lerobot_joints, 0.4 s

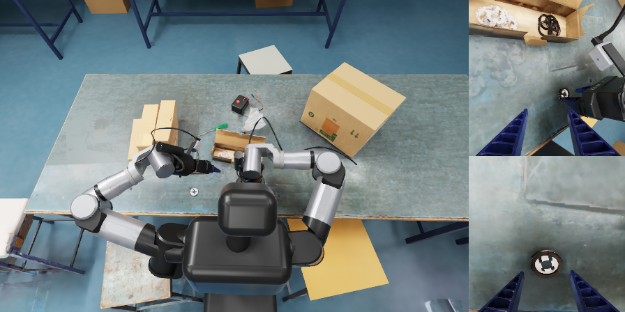R joints -103 -49 78 -112 -101 82 -7, 288 -57 32, 0 0 -100, 6 -100 0, 53. L joints -62 94 -38 -128 116 52 47, 337 102 154, 26 -63 -73, -22 -78 59, 47. Camera -123 -6 1112, 49 2 -87, 2 -100 -2
{"right_j1.pos": -103.0, "right_j2.pos": -49.2, "right_j3.pos": 78.4, "right_j4.pos": -111.9, "right_j5.pos": -101.5, "right_j6.pos": 81.7, "right_j7.pos": -7.4, "right_grip.pos": 51, "left_j1.pos": -61.9, "left_j2.pos": 94.0, "left_j3.pos": -38.1, "left_j4.pos": -127.7, "left_j5.pos": 115.7, "left_j6.pos": 52.5, "left_j7.pos": 46.9, "left_grip.pos": 45}

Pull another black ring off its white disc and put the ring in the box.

{"right_j1.pos": -102.6, "right_j2.pos": -49.0, "right_j3.pos": 78.8, "right_j4.pos": -112.1, "right_j5.pos": -101.0, "right_j6.pos": 81.3, "right_j7.pos": -7.2, "right_grip.pos": 52, "left_j1.pos": -61.9, "left_j2.pos": 94.0, "left_j3.pos": -38.1, "left_j4.pos": -127.7, "left_j5.pos": 115.7, "left_j6.pos": 52.5, "left_j7.pos": 46.9, "left_grip.pos": 46}
